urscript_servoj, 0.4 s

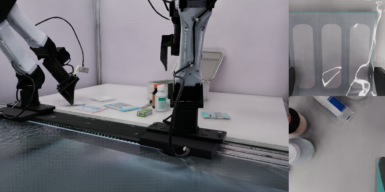R joints 23 58 45 -27 0 0, 275 -190 181, 71 31 -63, 40 -92 0, 86. L joints 8 55 16 -27 27 42, 180 274 22, 44 -41 -80, -65 -76 3, 74. Camera -570 -490 237, 87 46 -19, 47 -88 0
servoj([0.4034, 1.0103, 0.7794, -0.4630, -0.0076, 0.0078]) # right
rq_move(0) # right
servoj([0.1332, 0.9526, 0.2833, -0.4758, 0.4781, 0.7253]) # left
rq_move(37) # left

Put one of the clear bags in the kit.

servoj([0.4034, 1.0103, 0.7794, -0.4594, -0.0076, 0.0078]) # right
servoj([0.1364, 0.9396, 0.3284, -0.4802, 0.4976, 0.7278]) # left
rq_move(154) # left
